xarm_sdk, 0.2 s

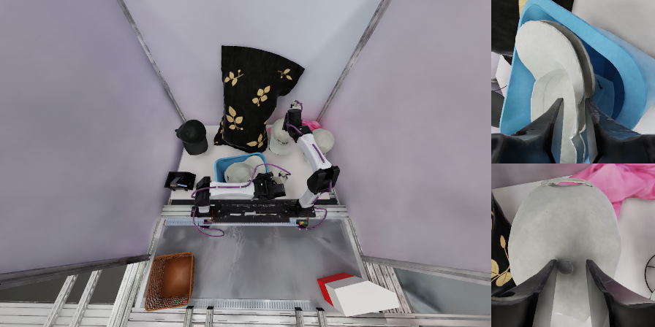R 486 -235 298, 87 -16 -46, -19 -98 -2, 30. L 170 -51 205, 85 -13 -51, -51 -48 -71, 21. Camera -166 17 955, 49 3 -87, 1 -100 -3
right.set_servo_cartesian([485.5, -235.5, 297.7, -177.0, -62.5, -13.5])
right.set_gripper_position(303)
left.set_servo_cartesian([170.3, -50.9, 205.3, -125.7, -28.6, -80.0])
left.set_gripper_position(215)

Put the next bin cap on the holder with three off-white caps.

right.set_servo_cartesian([480.4, -236.6, 308.3, -177.2, -62.0, -13.2])
right.set_gripper_position(311)
left.set_servo_cartesian([175.1, -50.2, 201.3, -125.6, -28.3, -79.2])
left.set_gripper_position(201)
